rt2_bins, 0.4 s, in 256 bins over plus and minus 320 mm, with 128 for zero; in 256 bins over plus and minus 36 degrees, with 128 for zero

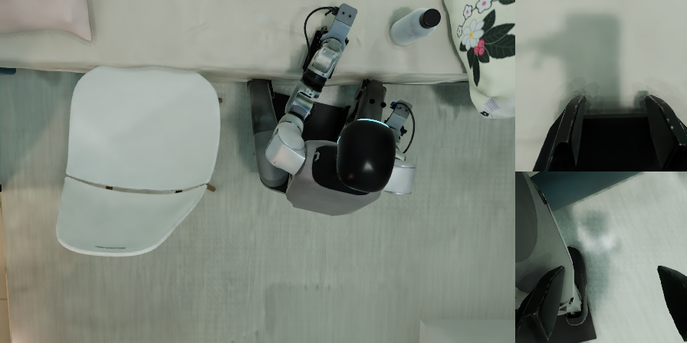R 145 -217 270, 43 -11 -90, -22 -98 2, 78. L 349 56 469, 50 -8 -86, -18 -98 0, 48. Camera 95 219 1898, -14 -3 -99, 22 -97 -1

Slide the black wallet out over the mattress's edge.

0 128 128 128 128 128 128 0 132 127 136 128 128 128 98
